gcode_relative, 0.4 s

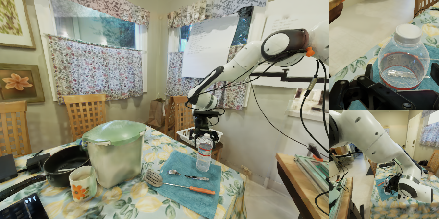R 488 -87 129, -31 84 -44, 94 35 1, 84. Camera 454 524 481, 38 -88 -27, -92 -40 4

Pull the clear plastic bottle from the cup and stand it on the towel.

G91 G1 X13.2 Y-34.1 Z43.5 A0.0 B0.0 C0.0 S83.6
